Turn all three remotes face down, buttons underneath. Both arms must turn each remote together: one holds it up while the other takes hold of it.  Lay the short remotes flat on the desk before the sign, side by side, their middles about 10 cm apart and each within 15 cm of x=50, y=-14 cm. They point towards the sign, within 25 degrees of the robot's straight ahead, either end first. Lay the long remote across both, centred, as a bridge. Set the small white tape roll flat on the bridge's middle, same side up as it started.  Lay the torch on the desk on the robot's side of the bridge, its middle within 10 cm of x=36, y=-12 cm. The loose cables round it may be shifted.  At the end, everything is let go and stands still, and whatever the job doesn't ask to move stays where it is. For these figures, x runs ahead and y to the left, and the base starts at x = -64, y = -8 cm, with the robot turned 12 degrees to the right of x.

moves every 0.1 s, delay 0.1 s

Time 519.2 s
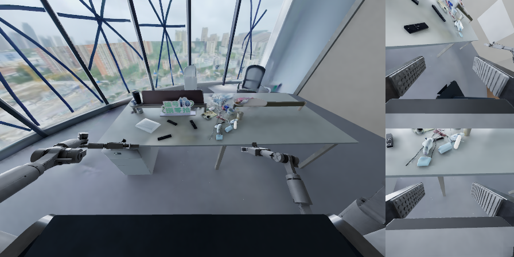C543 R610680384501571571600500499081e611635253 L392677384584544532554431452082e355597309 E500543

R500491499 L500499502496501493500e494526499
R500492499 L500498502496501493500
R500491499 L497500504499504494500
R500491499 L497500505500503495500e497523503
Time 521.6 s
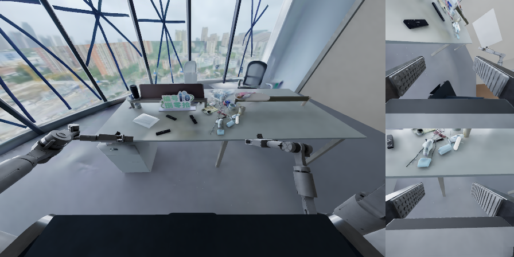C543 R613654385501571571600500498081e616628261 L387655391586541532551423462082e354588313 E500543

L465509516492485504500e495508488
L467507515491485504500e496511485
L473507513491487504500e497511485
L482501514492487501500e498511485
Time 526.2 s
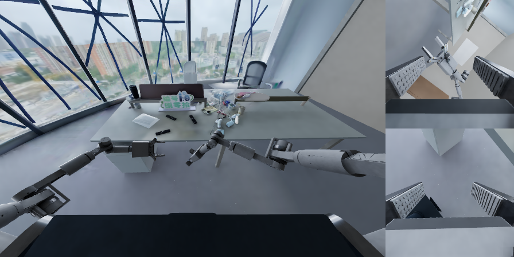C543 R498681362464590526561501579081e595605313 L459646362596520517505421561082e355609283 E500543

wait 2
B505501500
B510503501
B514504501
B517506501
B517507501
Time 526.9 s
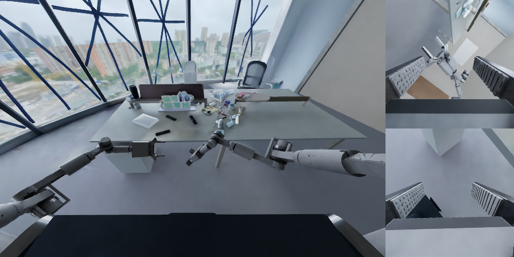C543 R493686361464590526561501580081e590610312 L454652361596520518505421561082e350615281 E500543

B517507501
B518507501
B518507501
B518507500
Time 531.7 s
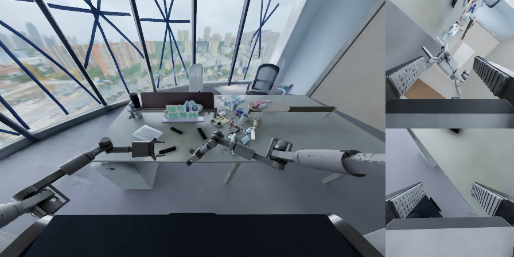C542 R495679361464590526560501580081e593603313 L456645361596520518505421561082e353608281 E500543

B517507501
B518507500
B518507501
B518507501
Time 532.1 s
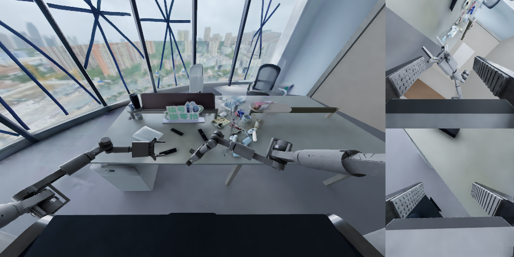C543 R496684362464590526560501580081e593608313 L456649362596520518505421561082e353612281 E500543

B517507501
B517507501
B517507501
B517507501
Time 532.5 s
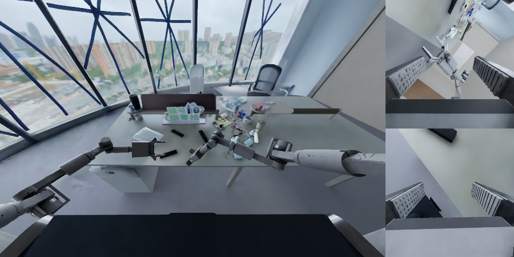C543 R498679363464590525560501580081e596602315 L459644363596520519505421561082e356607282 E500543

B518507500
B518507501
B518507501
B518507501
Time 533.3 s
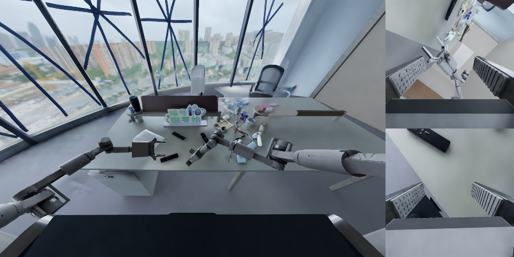C543 R494683362464590525560501580081e591607314 L454648362596520518505421561082e351612282 E500543

B517507501
B517507501
B518507501
B518507501
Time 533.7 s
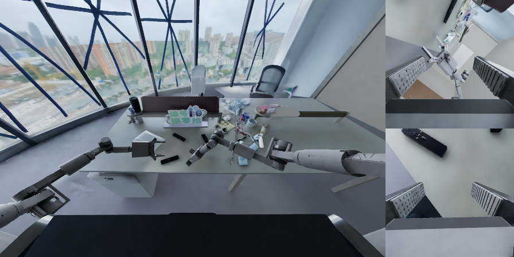C544 R496681359464590525560501580081e593605311 L456646359596520518505421561082e353609279 E500543

B518507501
B518507501
B517507501
B517507501
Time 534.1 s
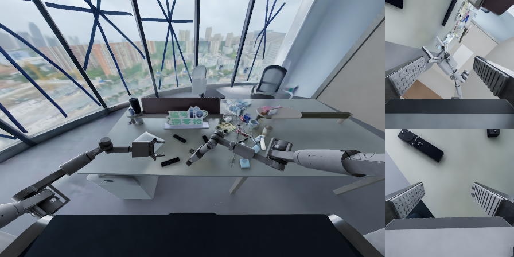C544 R495686359465590526561501579081e592610309 L455651359597520517506421561082e351615281 E500543

B517507500
B517507500
B517507501
B517507501
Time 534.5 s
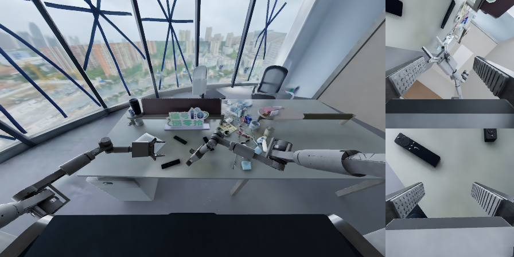C543 R494685363464590525560501580081e592609315 L455650363596520518505421561082e352614282 E500543

B518507501
B518507501
B518507501
B518507501
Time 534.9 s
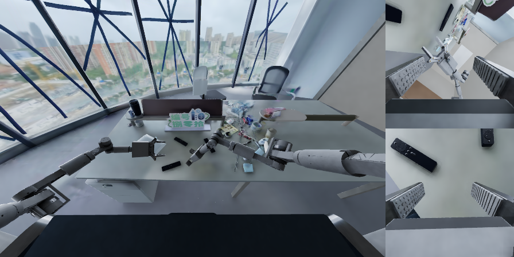C543 R493681361464590525560501580081e591605313 L454646361596520518505421561082e351610281 E500543

B517507501
B517507501
B517507500
B517507500
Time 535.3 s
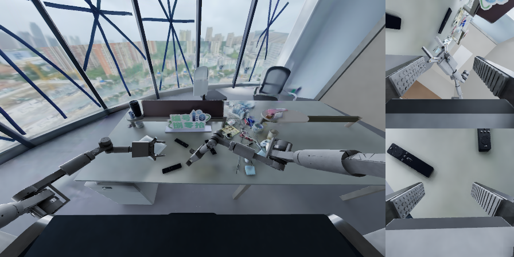C543 R494683361464590525560501580081e592607313 L455648361596520518505421561082e351612281 E500543

B518507501
B518507501
B518507501
B517507501
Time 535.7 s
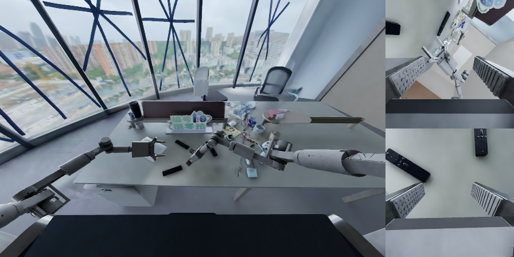C543 R495686361464590525560501580081e592609313 L455651360596520518505421561082e352614280 E500543

B517507501
B517507501
B517506500
B518507500
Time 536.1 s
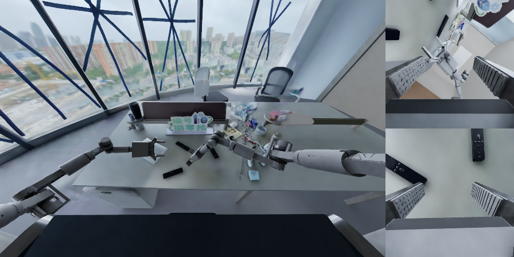C543 R497688361464590526561501580081e594611312 L457653361596520518505421561082e354616281 E500543

B518507501
B518507501
B517507501
B517507501
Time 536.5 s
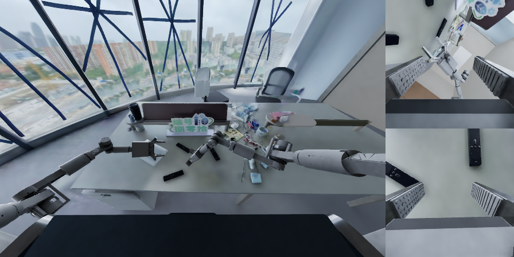C543 R493687363464590525560501580081e591610314 L454652362596520518505421561082e351615282 E500543

B517507501
B517507501
B518507501
B518507501
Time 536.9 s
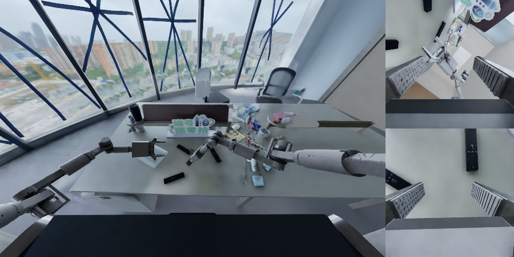C543 R497684364464590525560501580081e595608316 L458649364596520518505421561082e355612284 E500543

B518507500
B517507500
B517507501
B517507501
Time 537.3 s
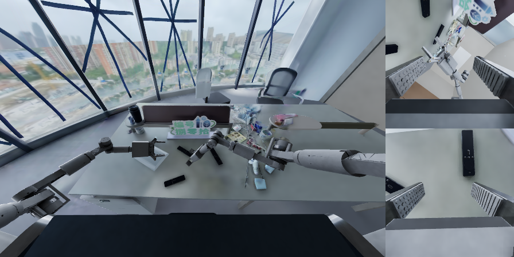C543 R494684361464590526561501579081e592608312 L455649361596520517505421561082e351613281 E500543

B517507501
B518507501
B518507501
B518507501
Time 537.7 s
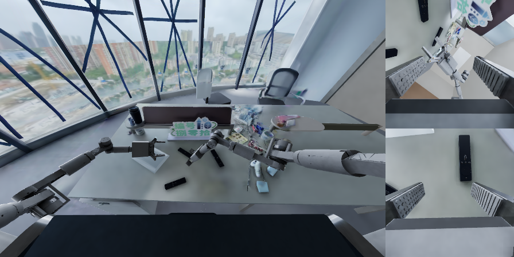C543 R497684360464590525559501581081e595608313 L458649359596520519504421561082e356612277 E500543

B517507501
B517507501
B517507501
B517507500
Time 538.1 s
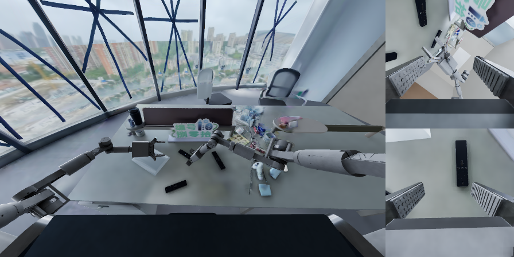C543 R497684362464590525560501580081e595608315 L458649362596520519504421561082e355612281 E500543

B518507501
B517507501
B518506501
B517506501
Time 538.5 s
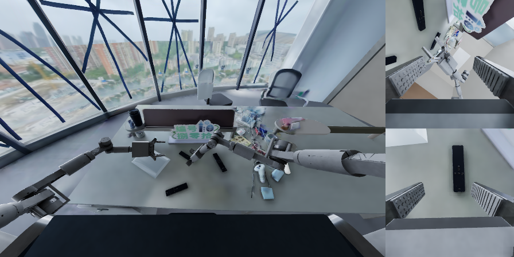C543 R495684363464590525559501580081e594608316 L456649362596520519504421561082e354613281 E500543

B518507501
B517507501
B518507501
B517507500
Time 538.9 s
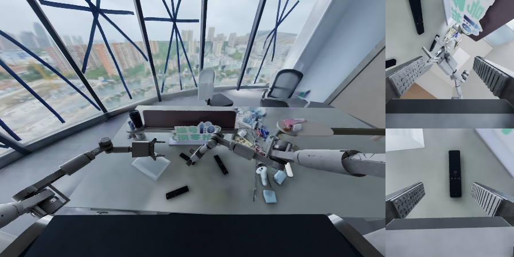C543 R495682360464590526561501580081e592606312 L456647360596520518505421561082e352610280 E500543

B513505500
B508504500
hold
hold
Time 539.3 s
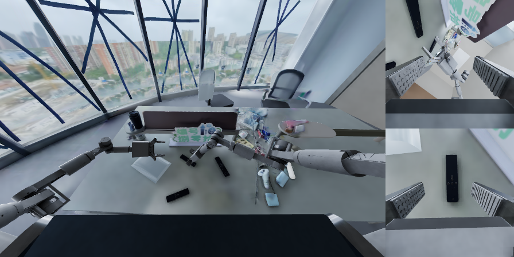C542 R495682362464590526561501579081e592606313 L455647362596520517505421561082e352610282 E500543

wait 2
R500506501
R501511502
R502513502
R501511501
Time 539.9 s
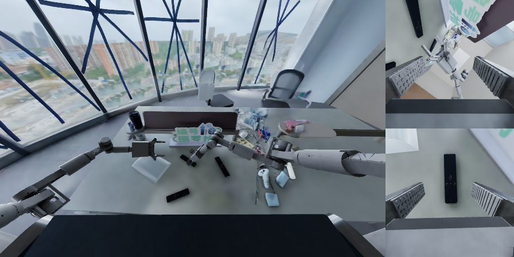C542 R495685363465590526561501579081e592606312 L455647362596520517505421561082e352610282 E500543

R502510501500499500500
R501507501
R501507501
R501507501
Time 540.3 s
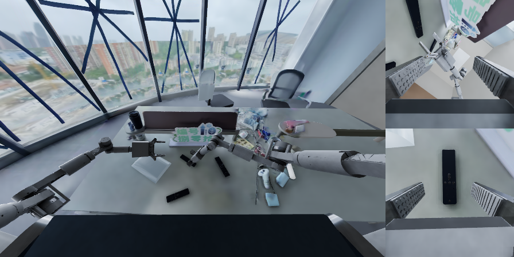C542 R496688364464590526560501580081e592607312 L455647362596520517505421561082e352610282 E500543

R501507500
R501506500
R501506501
R501505501
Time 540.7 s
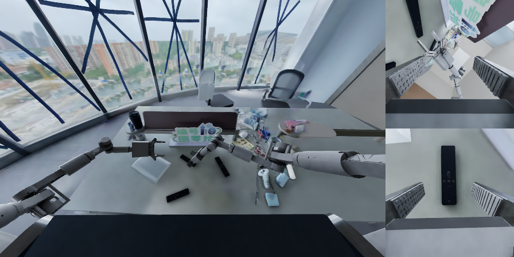C542 R496692364464590526560501580081e591607311 L455647362596520517505421561082e352610282 E500543

R501504500
R501504500
R500503500
R500503500
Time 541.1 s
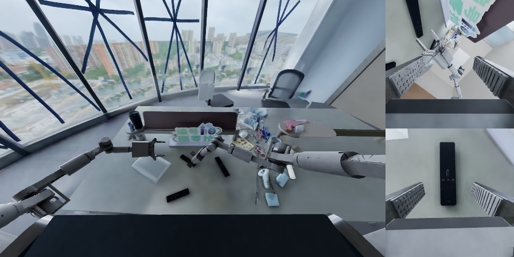C542 R496693364465590526560501580081e591608311 L455647362596520517505421561082e352610282 E500543

R500504501
R500504501e501497503
R501504500e501497503
R501504500
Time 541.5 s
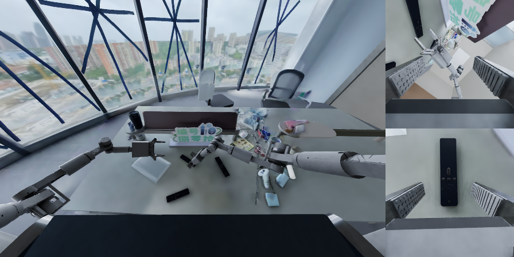C542 R496696363464590525560501580081e591608310 L455647362596520517505421561082e352610282 E500543

R500504501
R501504501
R501503500
hold
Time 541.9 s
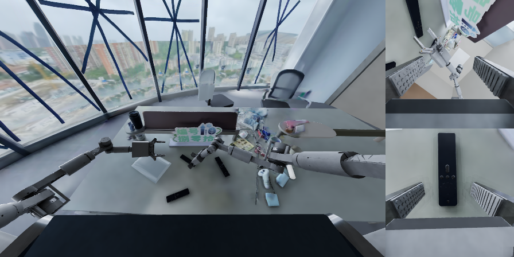C542 R497697364465590526560501580081e591608311 L455647362596520517505421561082e352610282 E500543

hold
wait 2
R498503500501500500460
R497506499501500500460
R499504499500500500460 L505502500
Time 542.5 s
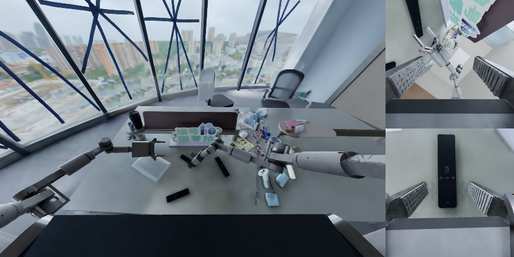C542 R496698365464590527560500580045e590608310 L456647362596520518505421561082e352611282 E500543

R500501500500500500460 L511505499499499501500
R500499500500500500464 L513506498498499501500
R500500500500500500465 L513506498497499501500
R500500500500500500465 L513506499496499501500
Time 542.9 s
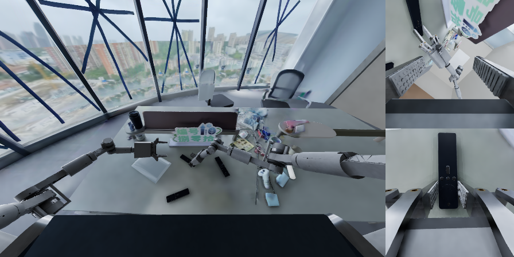C542 R496698365464590527560500580036e590608310 L460650362596522519505423564082e353611282 E500543

L513506498497499501500
L508504499
R500494500 L506503498498499501500
R500488499e505493508 L507503499497499501500
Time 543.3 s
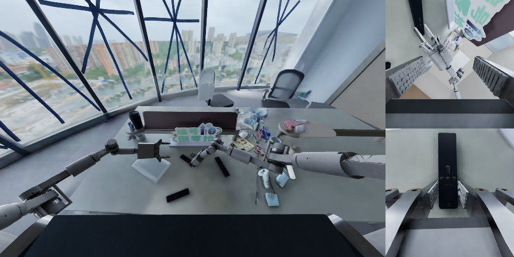C542 R496698364465590526560500580036e590608311 L464651362595524520505425566082e354612282 E500543

R500485500e506493508 L509504498498499501500
R501484501 L509504499498499501500
R500490500 L506502499
R500491500496503503490 L507503499498499501500
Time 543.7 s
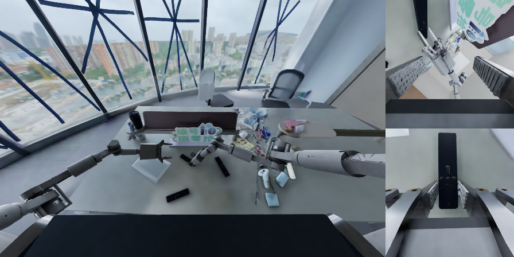C542 R496693363464590526560501580036e592606312 L467653361595526520505427569082e355612283 E500543

R500488499491507506490 L511505499497498501500
R501488500493506505490 L510505498498499501500
R501491499492507505490 L510505499497499501500
R500491499489509507490 L512506499496498502500
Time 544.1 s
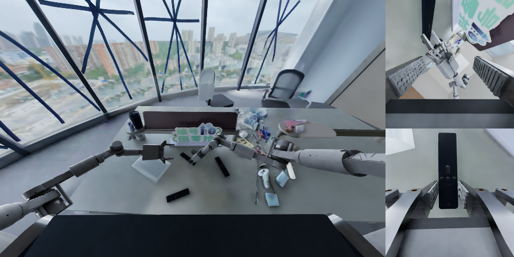C542 R496688362459589519566515573036e594606313 L471655361594528521504431572082e356612284 E500543

R501494500492507505490 L509504499
R501494500491507506490 L509503499499500501500
R500492498488510508490 L511505499497499501500
R502490500487511508490 L512505500497498501500
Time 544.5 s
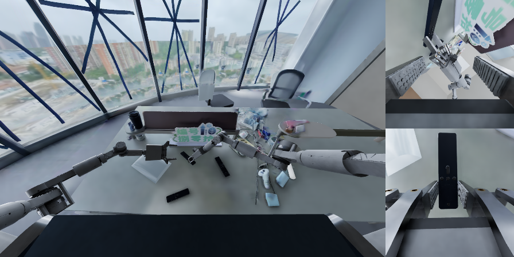C542 R495684362452587511573533561036e596606312 L475657361593531522504434575082e357612286 E500543

R502490499487511509490 L512505499497498501500
R501491499487511509490 L511504499497499501500
R501491498486511509490 L510505499498499501500
R501490498486511509490 L510504500498499501500
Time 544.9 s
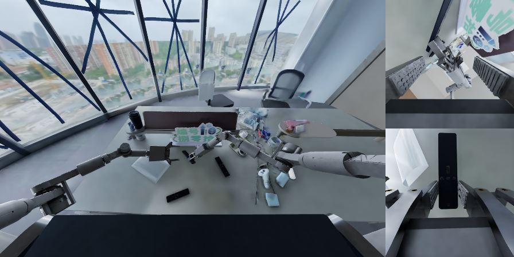C542 R495680361441581503575553540036e599608310 L479660361591533523503437577082e359612288 E500543

R502491499487511508490 L510504499497499501500
R501491498487511508490 L509503500
R501490498486511509490 L508503500498499501500
R501491498486511509490 L508503500
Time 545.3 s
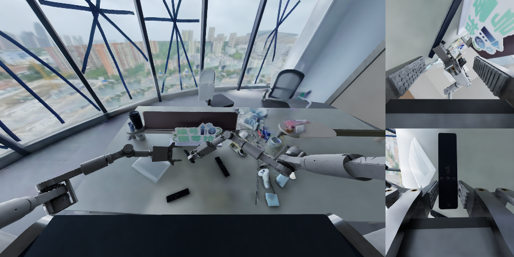C542 R496676360431572497571568515036e601611307 L483661361591535524502440580082e361612290 E500543

R501491498487512509490 L508504499498500501500
R502491497487511509490 L507502500
R502491497486511508490 L507502500498499501500
R501491498486511508490 L506503501
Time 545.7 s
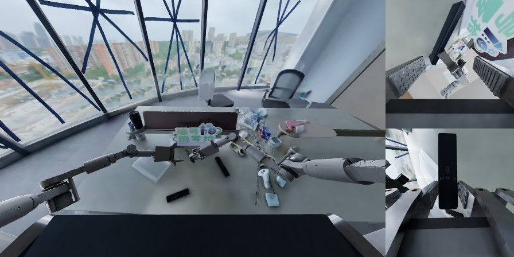C542 R497673359422563496562577488036e603614302 L486663361590537524502442582082e362611292 E500543

R501491498487511509490 L506503499
R502491497487511509490 L505502500499500501500
R502491497486511509490 L506502500
R501491497486511509490 L505502500
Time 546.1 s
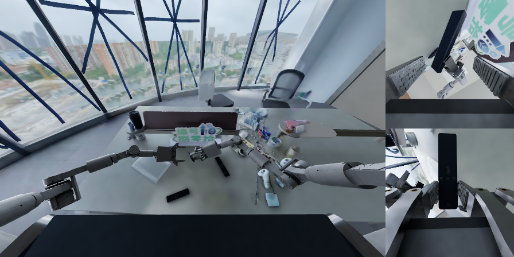C542 R497669359414551499548580463036e604618297 L489663361590538523503443582082e364611294 E500543

R501491497487511509490 L505501501
R501491497487511509490 L505502501
R501492497488510508490 L504501501
R501495498493506504490 L502501500
